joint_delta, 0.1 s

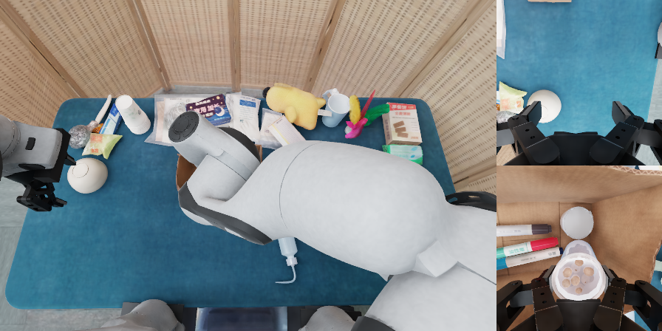R joints 21 12 19 -131 -22 128 9, 395 23 112, -1 -30 -95, 3 -95 30, 51. L joints 7 -37 16 -151 11 115 57, 321 396 292, -1 1 -100, -100 -6 1, 85. Camera 153 0 855, 37 0 -93, 3 -100 2

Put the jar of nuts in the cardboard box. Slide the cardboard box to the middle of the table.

R499504496483487529501460 L500500500500500500500501
